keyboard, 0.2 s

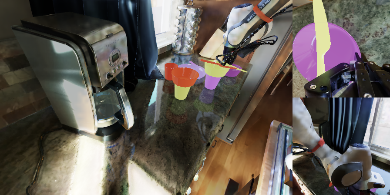R 488 389 783, 19 97 13, -80 24 -55, 2. Camera 428, 1 61 79, 100 -1 0

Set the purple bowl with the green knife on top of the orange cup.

> r28 x2
